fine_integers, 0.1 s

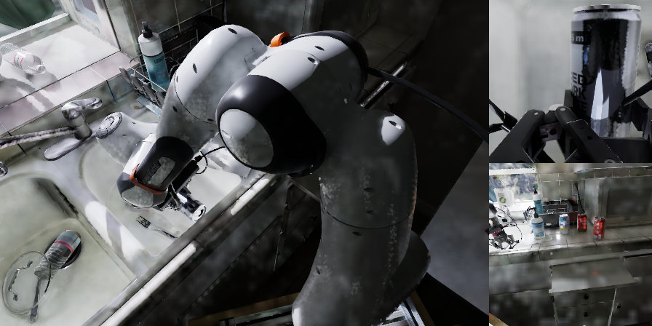R 410 293 -78, 3 -26 -96, -58 78 -23, 57. Camera -131 215 709, 62 -13 -77, -22 -98 -1
40987,29338,-7843,9372,-29194,4091,5682

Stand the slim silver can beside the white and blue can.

40806,29472,-6845,8982,-29208,3969,5632
